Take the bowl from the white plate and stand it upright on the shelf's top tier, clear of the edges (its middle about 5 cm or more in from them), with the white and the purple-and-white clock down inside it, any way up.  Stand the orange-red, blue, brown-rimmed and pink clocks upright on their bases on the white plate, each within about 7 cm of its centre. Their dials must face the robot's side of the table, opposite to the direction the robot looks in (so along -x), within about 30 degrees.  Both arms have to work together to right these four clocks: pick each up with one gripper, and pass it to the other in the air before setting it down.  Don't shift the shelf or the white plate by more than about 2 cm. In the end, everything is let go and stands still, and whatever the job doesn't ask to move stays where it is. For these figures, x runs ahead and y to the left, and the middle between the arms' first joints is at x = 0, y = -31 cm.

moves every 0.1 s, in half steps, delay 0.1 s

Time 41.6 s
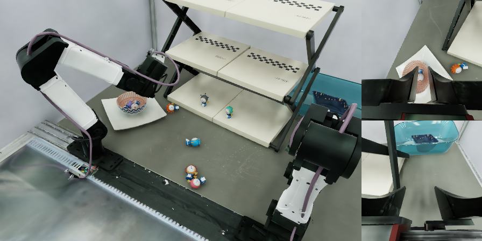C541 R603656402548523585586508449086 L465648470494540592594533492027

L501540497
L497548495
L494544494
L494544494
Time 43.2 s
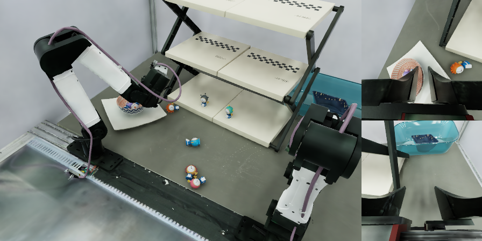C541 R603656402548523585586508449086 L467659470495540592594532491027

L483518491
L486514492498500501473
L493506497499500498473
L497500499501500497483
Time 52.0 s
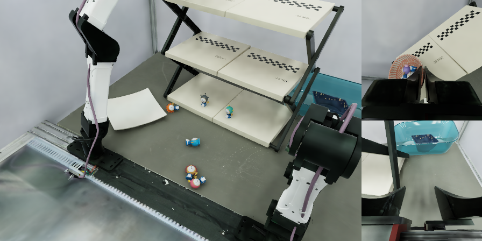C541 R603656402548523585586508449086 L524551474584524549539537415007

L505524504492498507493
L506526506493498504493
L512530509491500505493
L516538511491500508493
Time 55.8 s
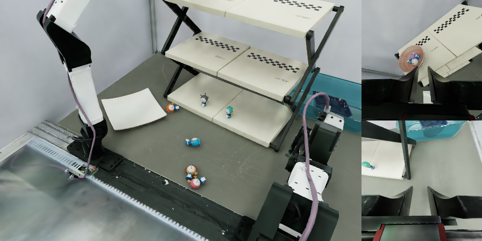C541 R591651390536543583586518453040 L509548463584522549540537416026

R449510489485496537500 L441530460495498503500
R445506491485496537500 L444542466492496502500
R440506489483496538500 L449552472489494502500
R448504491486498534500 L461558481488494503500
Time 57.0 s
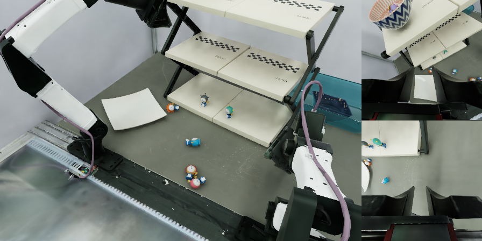C541 R568655387506570571577543452035 L490577455577538551543527414051

R457502486474510523500 L495586508484492500500
R472500489479510515500 L500556504487496498500
R472502489479512515500 L502556503487496498500
R471504487476512514500 L500560504486496497500
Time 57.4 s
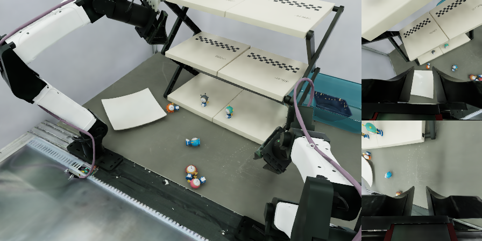C541 R560657386497578563572545448035 L488590456573544552547522414051

R462500490474512515500 L498586504484494500500
R472500491480510510500 L499566503486496499500
R472500489477512509500 L501562502486498499500
R471502487476514507500 L502562503486496497500
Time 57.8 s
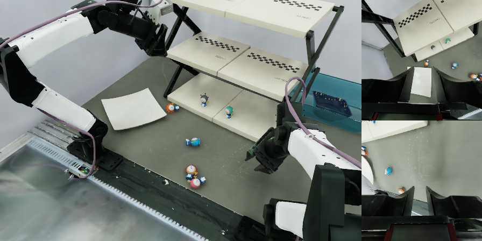C541 R554658385491583555569545443035 L486602456570550551549518415051

R462502488470514509500 L498582504484496500500
R473502490478512506500 L500566500486498499500
R475502489475516505500 L501562502486498499500
R472502489473516502500 L501564502487496498500
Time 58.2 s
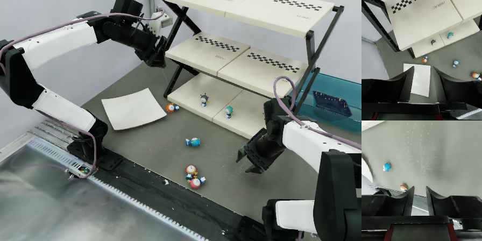C541 R547659384488588546566542438035 L484613457567555550552513416051

R461504489469516502500 L498584501484496500500
R471502490475514501500 L499568498486496499500
R474504488476516498500 L501564502486496499500
R473504486472518496500 L503566505487496498500
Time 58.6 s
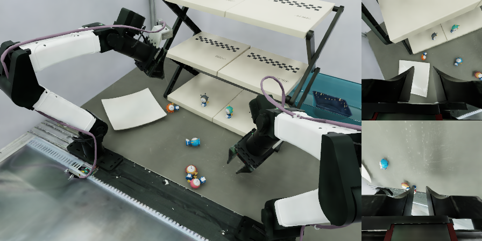C541 R540660383486592536563536432035 L482624457564560548554509417051

R461504486469516495500 L501586506484496500500
R472502489474514495500 L502572503486498499500
R477504486474518492500 L509572507486498499500
R477504486475518489500 L514572512489498497500
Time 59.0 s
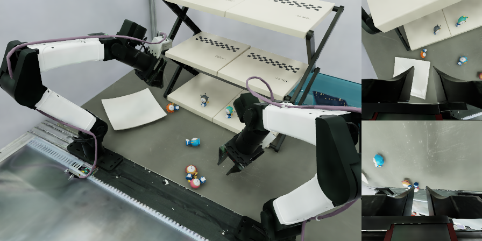C541 R533661382486596526561529426035 L481635458561564547557505418051

R466506483471516487500 L516590516487498498500
R476504484477514488500 L512572509490498499500
R482504485477516488500 L518566515492500498500
R485504486477516486500 L523554519497500495500
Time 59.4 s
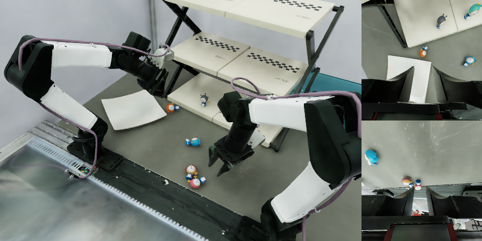C541 R526662381488598516559520422035 L481646460559568544559502419051

R481504488476514484500 L525562522495500496500
R486504485480512486500 L517558513493500497500
R495502484482512485500 L517544513497500495500
R500500484484512484500 L519532512500502493500
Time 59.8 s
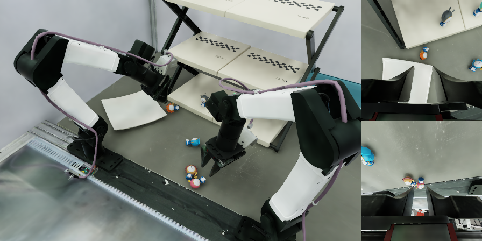C541 R521663381491599510557513419035 L483655463558569544559502419051

R498500485485510483500 L519532512499502494500
R498502485485508483500 L516534507
R505502485486508485500 L514528503
R507502489488508484500 L511526503
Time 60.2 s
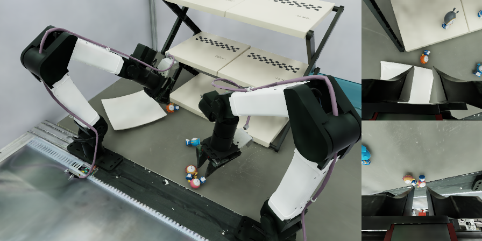C541 R518663380493600506555509417035 L485658465559567545559502419051

R507502489488508484500 L510526501
R506500487488506484500 L509530499495502499500
R505500485488506484500 L508532498495502499500
R511500487489506486500 L506526494495502499500
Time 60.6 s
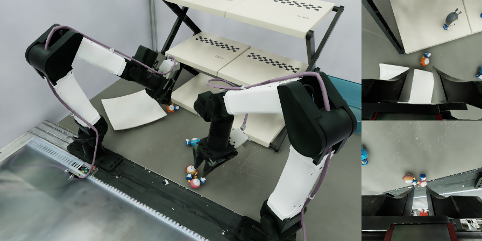C541 R516663380495600503554505416035 L487660467559567545559502419051

R515500486492506486500 L503520493495502499500
R521500488492504486500 L502516492495502499500
R521498488493504488500 L502516492495502499500
R521498488493504488500 L501516490493502500500
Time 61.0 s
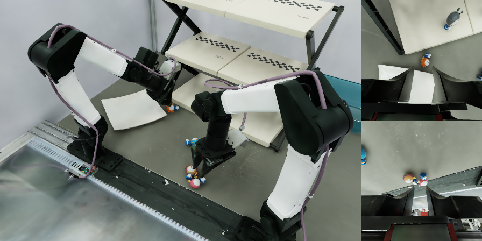C541 R515664380495600502553504415035 L487661467560566546559502419051

R519498489495504487500 L501516490493502500500
R517498490495502487500 L498516489493502500500
R514500492495502491500 L499512491
R510502494496500493500 L500506496
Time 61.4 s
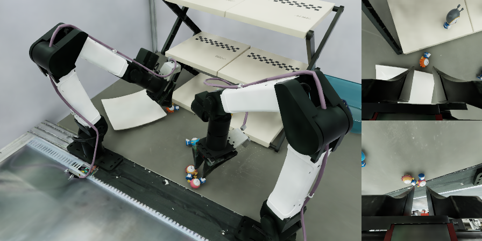C541 R517663380499600500552501414035 L487663466560567544559500419051

R506502494
hold
hold
hold
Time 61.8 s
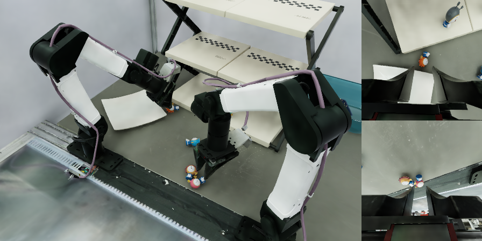C541 R518663379502600498552498414035 L487663466560567543558499419051

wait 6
R498516504502498503500 L506512506
R498532504 L511524507
R499534503 L511526507
R504542495498496501500 L514524508
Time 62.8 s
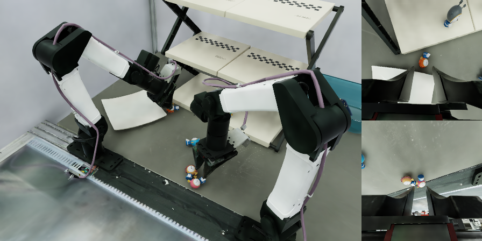C541 R517664380501600501552500414035 L488666466560568542558499419051

R507544489 L514516508
R508544486497494499500 L517514509
R510536485497494499500 L512510504
R510534485497494499500 L512508504
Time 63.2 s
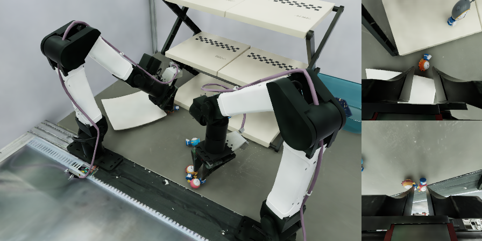C541 R516668381500600501552501414035 L489669468560568542559498419051

R511532487497494499500 L510508506
R511536484497494499500 L512512504
R512534481495494499500 L508510502
R512532481495494499500 L508508502
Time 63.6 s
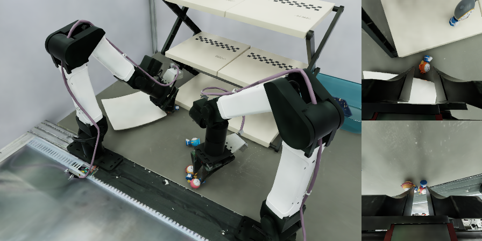C541 R516670381499600502553502415035 L490671469560568542559498419051

R510534482495494499500 L510506501
R510532482495496499500 L507506500
R510530485 L506504499
R507526489 L503500498
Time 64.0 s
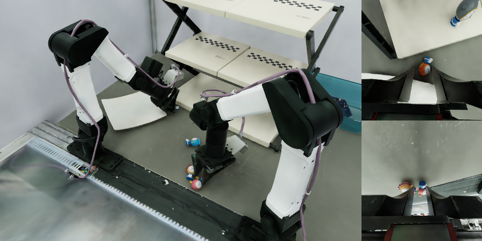C541 R517671380500600500554500416035 L490672469560567542559498419051

R507524491 L503500498
R507524491 L502500496
R505520492 L502500496
R504506495500498500473 L502500496503500501466
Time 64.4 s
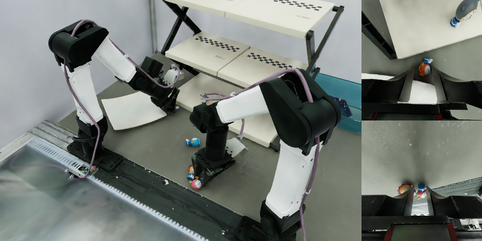C541 R517674379500600500554500416035 L491672469561567543559498419051

R504498495500498500473 L502500499503500501466
R504496495498498501481 L500500500503500501475
R504496495498500501488 L499498503501500502490
R504496495498500501488 L499498503500500500490
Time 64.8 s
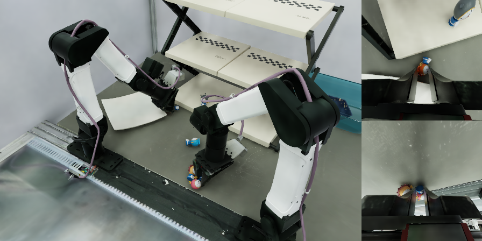C541 R517675379500600501555501417021 L491672468561567543558499419029

R502496496500500500488 L499498503500500500490
R502496496 L499498503
R502496496 L500498500
R502496496
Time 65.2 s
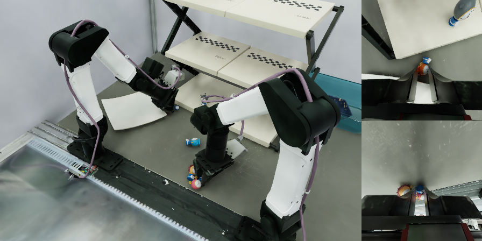C541 R517675379499600500555501417021 L491672468561567543558499419029

R502496499
hold
hold
hold
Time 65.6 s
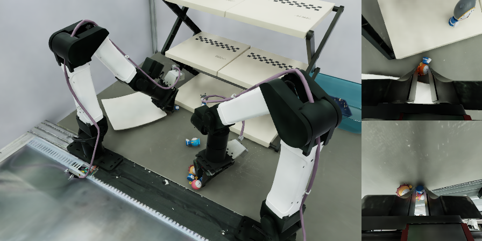C541 R517675379499600500555501417021 L491672468561567543558499419029

hold
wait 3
R498498504 L519500489500508500490
R498498504 L538500475500514500490
L559500458500526500490
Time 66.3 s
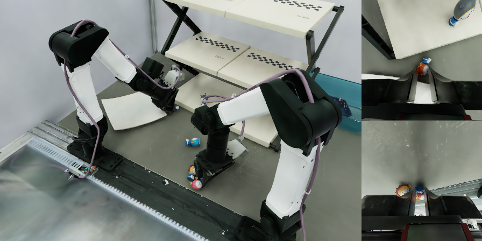C541 R517675378500600500555500417021 L492672468561567542558499418029

R498498504 L575498446500534500490
R498498504 L561500459500528500490
L553500457500536500490
R498498504 L543500451500542500490
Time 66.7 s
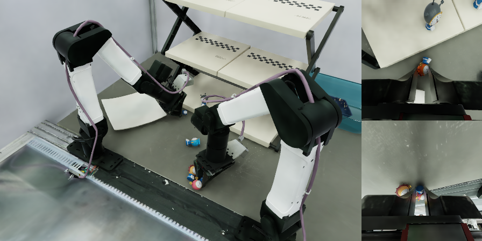C541 R517675378500600500555500417021 L500672461565567535547500412029

L532500444499552498490
L523500437499558498490
L511500437497562499490
R498498504 L502500433497564499490
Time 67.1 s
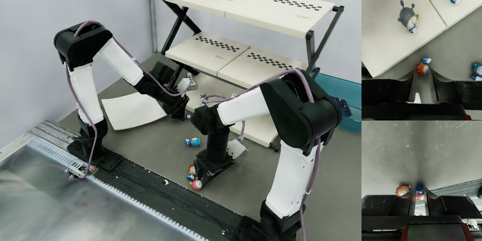C541 R518675378500600500555500417021 L503672455571567523530501405029

L496500430495562499490
R498498504 L492500428493560500490
L490500436493552500490
L488500444493544500490
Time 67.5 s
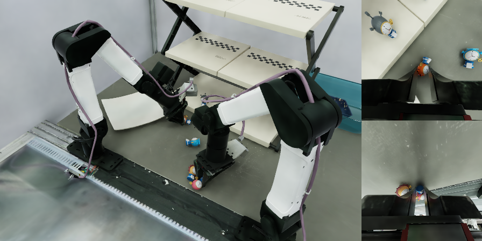C541 R517675379500600500555500417021 L504672448574567505505502400029

L488500453493536500490
L490500460491530501490
L490498468491522501490
L492498475491516501490
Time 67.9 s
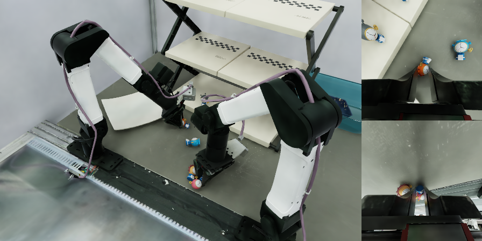C541 R517674379500600501555501417021 L503672444574567495491502400029

L494498478491512501490
L494498483491510501490
L495498484490508499520
L495498484490508499520
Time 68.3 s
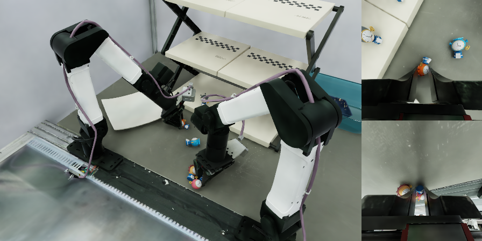C541 R517674379500600501555501417021 L503672443573568492488502401029

L497498488493506500517
L504496495
L504496500
L504496502
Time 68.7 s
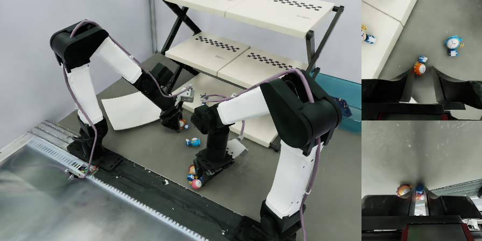C541 R517674379500600501555501417021 L502673440572568487485498401047

L505496504
L506496506
L506496506
L497478507
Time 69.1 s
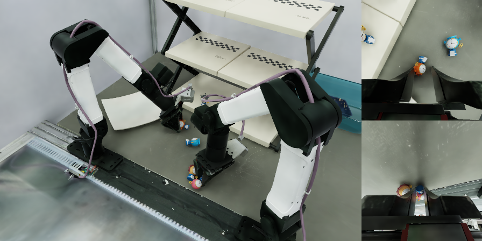C541 R517674379500600501555501417021 L502673440573567487484497401047

L485460506500498500500
R500486500 L478436499494488506500
R499470503499502503490 L476420491486478511500
R498454508499506505490 L480434475478468518500
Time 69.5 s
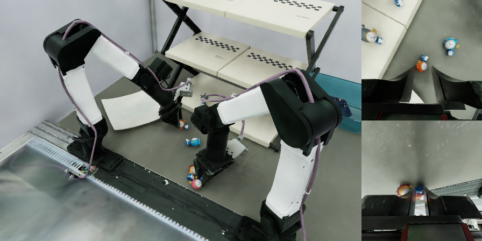C541 R517674379500600500555500417021 L501666441574567488486498401047

R498444513501508509490 L482458466470458527500
R501440521500512516490 L481480460466452532500
R500440523499516522490 L484486461466446532500
R498446527499518529490 L484478470471442529500
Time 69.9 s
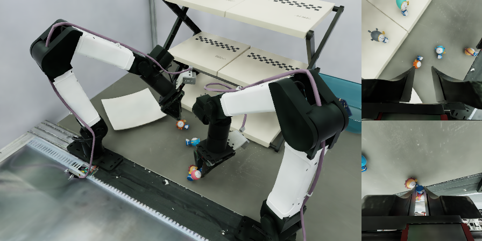C541 R517666383497600503552505415021 L501656437571570490500487401047

R491452528499518533490 L487470475473438525500
R486456532498516536490 L492466479476436522500
R482458536499516538490 L492468479477434521500
R479456543503516540490 L492470479478434518500
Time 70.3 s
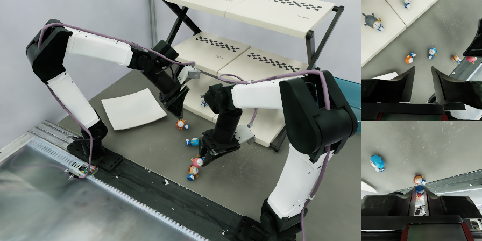C541 R518660388486599505542510410021 L501650432565575496523475406047

R480456545506514541490 L493468481480432514500
R478454546507514543490 L494466483481432511500
R476450554510514543490 L497464483484430508500
R474446558512514544490 L498462485484430505500
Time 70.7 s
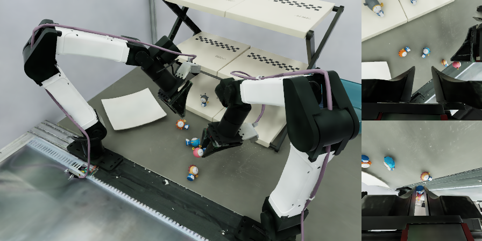C541 R518657393473596506532515407021 L501645427561579504547468418047

R475444559515514545490 L498464485487430501500
R475444559515516545490 L498462489486428497500
R476442561513516546490 L499462491487428494500
R475440564515514545490 L500460493488428491500
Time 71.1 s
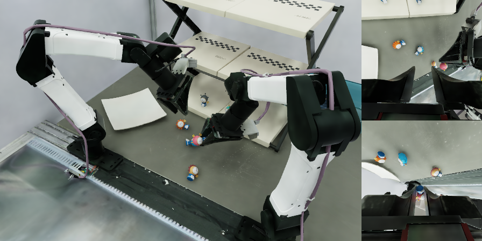C541 R517652400459590513522523405021 L501639421560579512565461435047

R476438565516512546490 L503460493488430488500
R477442563517512544490 L503460493489430486500
R478446560514510543490 L502460496490430483500
R478450557513508541490 L503460501490432480500
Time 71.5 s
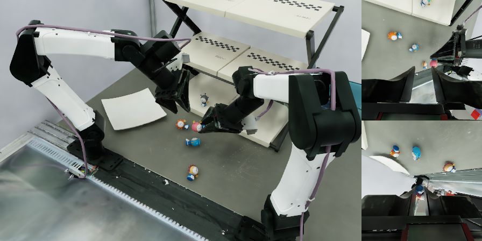C541 R516645408447582522511532406021 L502633415559578520577453457047

R481454553514506538490 L503460505492434479500
R483458550512506535490 L503464510495440480500
R485460544511504531490 L504468511498446480500
R484462540510502529490 L502474515499452482500
